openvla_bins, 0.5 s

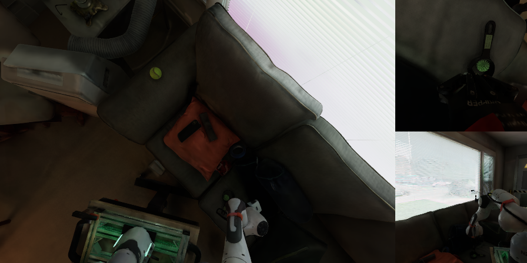R 248 462 1066, -17 3 98, -91 -39 -15, 4. Camera 1133, 0 -7 -100

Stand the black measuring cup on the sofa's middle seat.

129 128 127 127 128 127 1
